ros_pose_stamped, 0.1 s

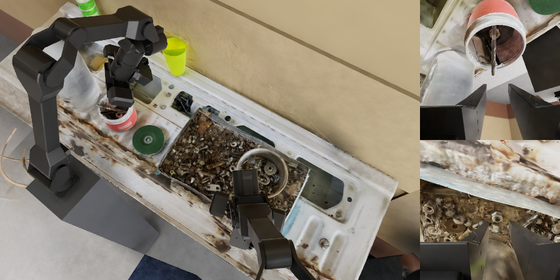R 246 -119 39, 26 9 -96, -33 94 0, 24. L 264 375 157, -45 34 -82, -64 -76 4, 25. Camera 42 -146 914, 33 24 -91, 60 -80 0
right_pose: {position: {x: 0.2456, y: -0.1188, z: 0.0395}, orientation: {x: -0.168, y: 0.976, z: 0.023, w: 0.138}}
right_gripper: {position: 0.0237}
left_pose: {position: {x: 0.2643, y: 0.3750, z: 0.1565}, orientation: {x: -0.895, y: 0.332, z: 0.285, w: 0.086}}
left_gripper: {position: 0.0255}

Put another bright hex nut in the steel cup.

right_pose: {position: {x: 0.2467, y: -0.1186, z: 0.0345}, orientation: {x: -0.170, y: 0.976, z: 0.023, w: 0.136}}
right_gripper: {position: 0.0242}
left_pose: {position: {x: 0.2643, y: 0.3751, z: 0.1564}, orientation: {x: -0.895, y: 0.332, z: 0.286, w: 0.086}}
left_gripper: {position: 0.0259}
